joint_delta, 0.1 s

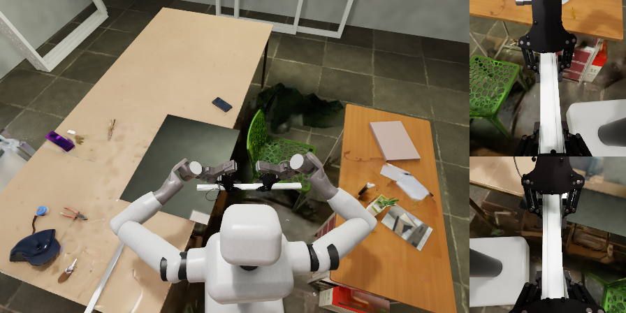R joints 49 55 -45 -112 23 44 70, 371 -90 212, 3 64 -77, 100 -4 0, 31. L joints -63 50 66 -108 -43 36 -52, 375 4 214, -3 -77 -64, -100 4 0, 30. Camera -151 45 1288, 54 -3 -84, -6 -100 -1

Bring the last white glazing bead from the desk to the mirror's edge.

R500500500500500500500469 L500499500500500501500470
